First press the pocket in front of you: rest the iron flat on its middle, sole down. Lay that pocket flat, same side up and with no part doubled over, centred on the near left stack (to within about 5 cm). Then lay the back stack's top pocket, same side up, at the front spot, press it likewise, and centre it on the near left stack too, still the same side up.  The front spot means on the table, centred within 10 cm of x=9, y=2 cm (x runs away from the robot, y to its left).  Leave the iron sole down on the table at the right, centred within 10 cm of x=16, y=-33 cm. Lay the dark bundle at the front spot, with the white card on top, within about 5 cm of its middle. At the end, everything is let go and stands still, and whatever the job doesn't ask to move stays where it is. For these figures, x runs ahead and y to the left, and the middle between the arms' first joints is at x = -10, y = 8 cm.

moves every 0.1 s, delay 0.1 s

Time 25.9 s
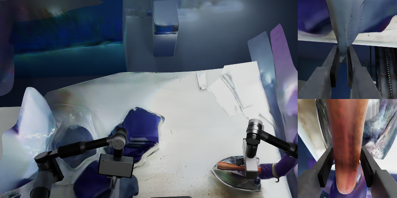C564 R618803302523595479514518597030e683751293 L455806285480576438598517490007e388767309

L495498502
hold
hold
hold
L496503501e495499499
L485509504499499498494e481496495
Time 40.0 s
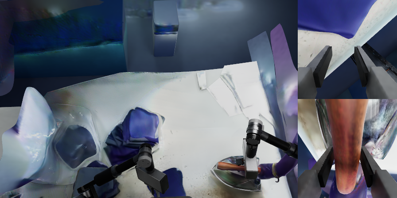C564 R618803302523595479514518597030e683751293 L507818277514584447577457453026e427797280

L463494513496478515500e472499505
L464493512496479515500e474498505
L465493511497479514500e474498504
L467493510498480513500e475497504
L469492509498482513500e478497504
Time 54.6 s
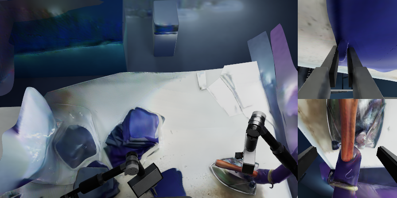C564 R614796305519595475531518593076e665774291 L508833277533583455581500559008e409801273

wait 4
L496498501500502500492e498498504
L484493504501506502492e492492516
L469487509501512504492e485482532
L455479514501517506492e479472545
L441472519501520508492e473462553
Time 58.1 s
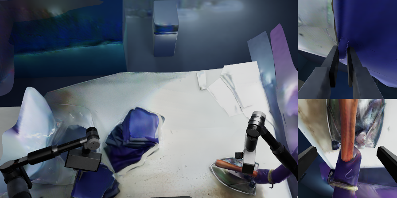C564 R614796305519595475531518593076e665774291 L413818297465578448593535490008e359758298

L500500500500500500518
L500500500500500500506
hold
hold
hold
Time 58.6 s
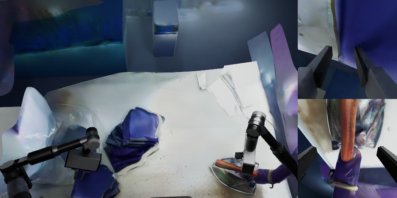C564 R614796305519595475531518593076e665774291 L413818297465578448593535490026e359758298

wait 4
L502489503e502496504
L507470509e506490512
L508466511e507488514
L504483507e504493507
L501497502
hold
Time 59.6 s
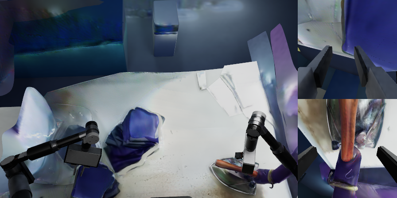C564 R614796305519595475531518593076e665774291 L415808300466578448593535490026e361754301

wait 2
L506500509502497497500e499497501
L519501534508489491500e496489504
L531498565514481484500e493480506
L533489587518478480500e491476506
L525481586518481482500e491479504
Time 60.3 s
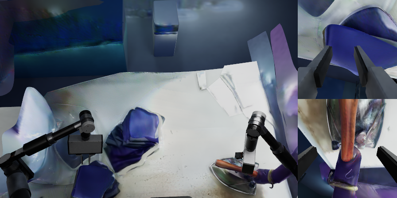C564 R614796305519595475531518593076e665774291 L425808319490589456598517512026e360750303

L514483562513487488500e494485503
L504492524505495495500e497494501
L500498505
hold
hold
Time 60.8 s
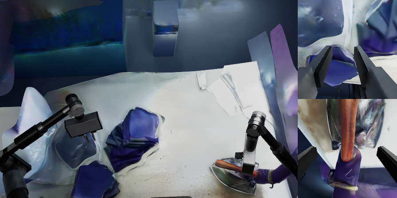C564 R614796305519595475531518593076e665774291 L429802340509595471596500529026e357746303

hold
L500530500500499500500e500513494
L499587496500496500500e502537481
L496599487499497501500e502542477
L496552486e501522487
L499511496
hold
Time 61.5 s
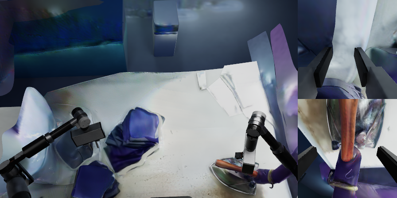C564 R614796305519595475531518593076e665774291 L428831338510595472595500532026e358756297

hold
hold
L500501500500500500474
L500500500500500500474
L500500499500500500492
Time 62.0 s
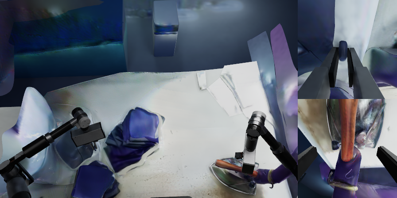C564 R614796305519595475531518593076e665774291 L428832338509595471595500532009e358756298

L500500500500500500492
L500500500500500500492
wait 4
L500497502e501500501
L498488508499499501492e504499504
L496475514498499501492e509497509
L496462520497500501492e513495514
L495451522495500501492e518493518
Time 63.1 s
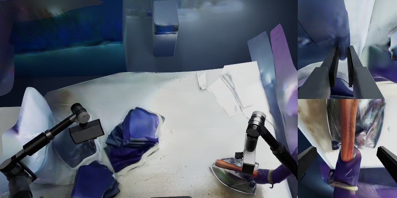C564 R614796305519595475531518593076e665774291 L427825341508594468594503533009e361756300

L496444520494500500492e520491519
L496437516493502498492e523489520
L496432512492504497492e525488521
L496431508491505496492e526486521
L496433503491506495492e526485520
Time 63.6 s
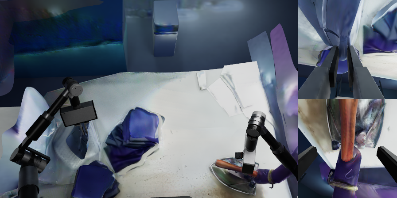C564 R614796305519595475531518593076e665774291 L423797348507590456595507529009e370752309

L495438500491507495492e524485517
L494445498492507495492e522486515
L494454497494507495492e519488512
L495467498496506496492e514491508
L497482499498504498492e508494505
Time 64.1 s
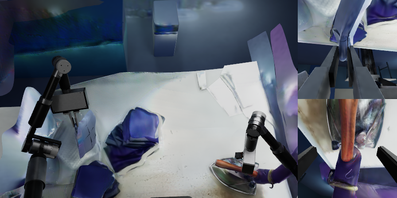C564 R614796305519595475531518593076e665774291 L419765346508580440599502515009e382744318

L499493500e503498502
hold
hold
hold
hold
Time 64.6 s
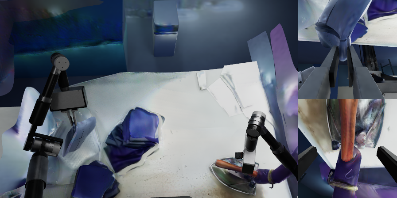C564 R614796305519595475531518593076e665774291 L418761346507579439599501513009e384743320

hold
L508500500e503499502
L529500499501504499492e512495506
L556500496501508498492e524490511
L578500489501511498492e534485514
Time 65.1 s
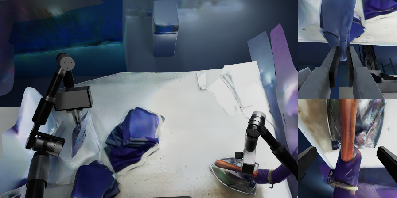C564 R614796305519595475531518593076e665774291 L423762346506579439599500510009e386742321

L592501478501513498492e542481515
L597501466501513499492e547478514
L591503456501513500492e549476512
L585505447500512501492e550474509
L571507445499510503492e547475505
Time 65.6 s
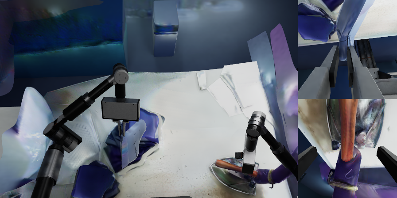C564 R614796305519595475531518593076e665774291 L476763331496580440599496487009e410731329

L554509448499508504492e541478502
L537508459500506503492e531484500
L519505475500504502492e519490499
L507502490e508496500
hold
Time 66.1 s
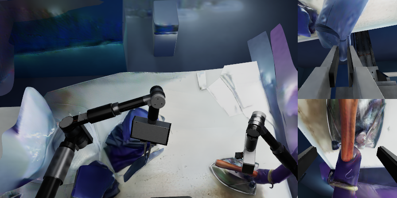C564 R614796305519595475531518593076e665774291 L498767312486579440597499476009e426723330

hold
hold
hold
hold
L504515497e505514497
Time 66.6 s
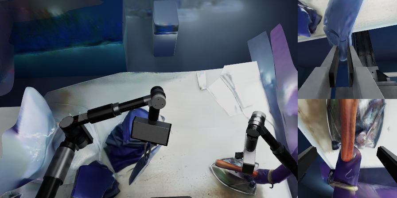C564 R614796305519595475531518593076e665774291 L499767311486579440597500476009e427723330

L514542489e513541491
L516547484e516547488
L509524489e509525493
L502505496
hold
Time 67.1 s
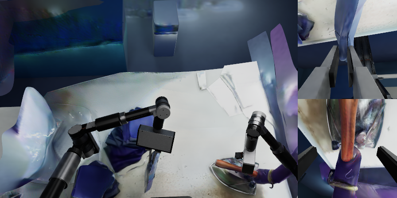C564 R614796305519595475531518593076e665774291 L503781307485579440597500476009e431736327

hold
hold
hold
hold
hold
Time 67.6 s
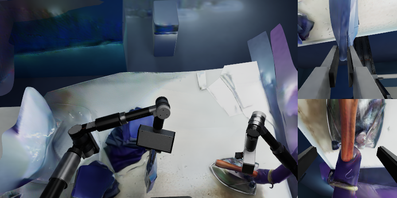C564 R614796305519595475531518593076e665774291 L503781307486579440597500476009e431736327

L513512489502500498492e508514494
L544532462505501490492e523544480
L568538439505500483492e534564466
L557522448503499485492e528551468
L526506474500500493492e513523484
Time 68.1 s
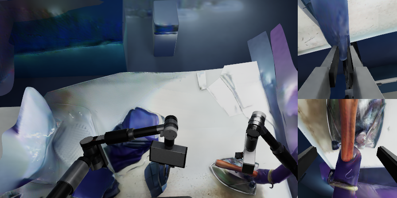C564 R614796305519595475531518593076e665774291 L523792292499585447596487476009e440752320

L505500494
hold
hold
hold
hold
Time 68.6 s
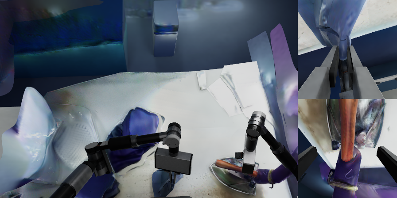C564 R614796305519595475531518593076e665774291 L527793288502584447596483476009e443758315

L502504498500500498492e499505497
L509514494500500495492e498517490
L517526488499500491492e498532480
L523535482499499487492e497544470
L528540477499498484492e495551460
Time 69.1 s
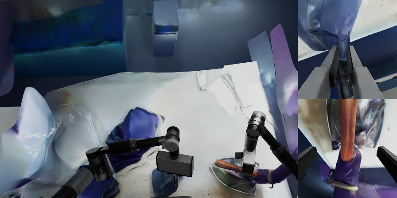C564 R614796305519595475531518593076e665774291 L533800286511584447593473476009e443766309

L530541472500498483492e495554451
L530538470501497484492e496551445
L527533470501496485492e496546442
L524527471501496485492e495540442
L519520476501497488492e496530449
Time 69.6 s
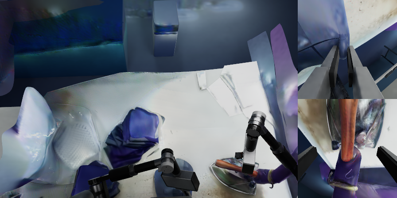C564 R614796305519595475531518593076e665774291 L549820274539579453582447479009e441791285

L513514481501497492492e498520460
L508508488501498495492e498512475
L503503494e499504490
hold
hold
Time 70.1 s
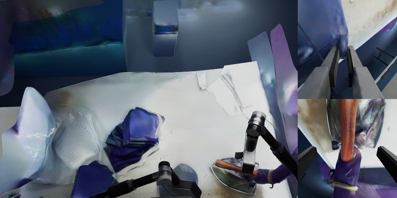C564 R614796305519595475531518593076e665774291 L554825267549575456577439481009e440800269

hold
hold
L500500500500500500518
L500500500500500500518
L500500500500500500507
hold
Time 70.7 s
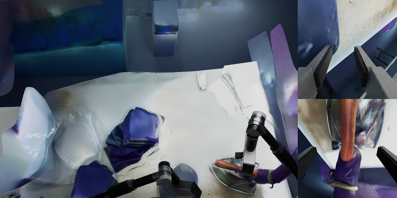C564 R614796305519595475531518593076e665774291 L554825267549575456577439481026e440800269

hold
hold
hold
hold
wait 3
L497489503e501498503
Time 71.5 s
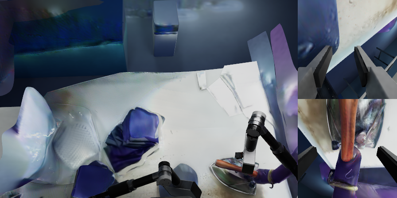C564 R614796305519595475531518593076e665774291 L554825267549575456577439481026e440800269

L492470508e502495510
L491467510e503494512
L496483506e501497506
L500496501
hold
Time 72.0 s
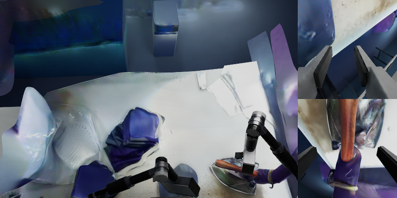C564 R614796305519595475531518593076e665774291 L551815270549575456577439481026e440798273

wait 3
L490502505500500501500e494500504
L462504519499501505500e477499515
L428503537499502510500e457495530
L403496551501503512500e441488540
L388485557503503513500e431480543
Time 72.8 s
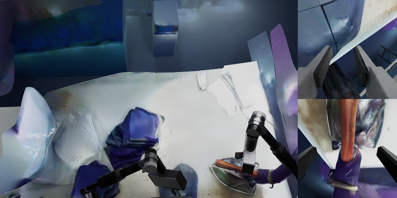C564 R614796305519595475531518593076e665774291 L529815279540579453582446479026e428796280

L386475555504503513500e429473540
L394467548506503511500e434468535
L416468536506502508500e447471525
L448478521504501505500e467480514
L480491509e487492505
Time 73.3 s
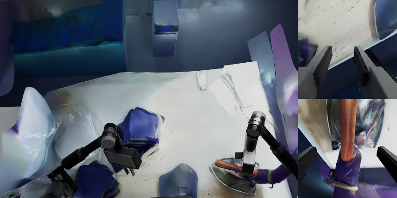C564 R614796305519595475531518593076e665774291 L479803299521587456589464472026e398784296

L496499502
hold
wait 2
R497501503501502501500e500500500
R489504514503505503500e497501502
R479507528505510505500e492502506
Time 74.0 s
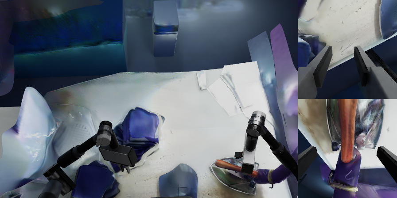C564 R614796306518595476532518593076e665774291 L474800301520589458590466471026e394782297

R471509542507515508500e488502509
R465511556509518509500e484503512
R462511569511522510500e480503514
R461511579512524511500e477503516
R465512588513526510500e475502517
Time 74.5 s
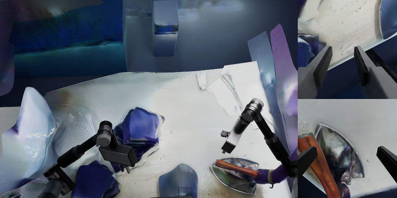C564 R595803336495599490560511579076e657775297 L474800301520589458590466471026e394782297

R470512595513527509500e472501518
R477512596513526508500e470501518
R484513596514526507500e469500517
R490514593514525505500e469499516
R496515586513523504500e469498516
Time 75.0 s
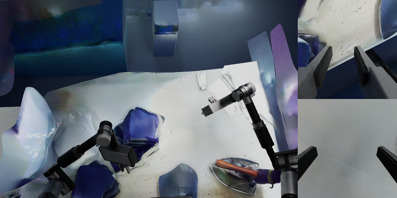C564 R582810387483596523590506542076e642776305 L474800301520589458590466471026e394782297

R502516575512520502500e470497514
R504516568511517501500e471497513
R504515559510515500500e472496512
R504513547509512499500e476496509
R502511536508509499500e480497507
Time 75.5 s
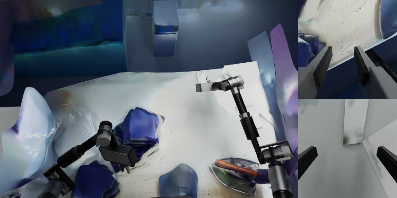C564 R583817423492588547599503512076e628774311 L474800301520589458590466471026e394782297

R503510528507507499500e483498505
R501507518504504499500e488498504
R500505510502502499500e492498503
R499501504e497499501
hold
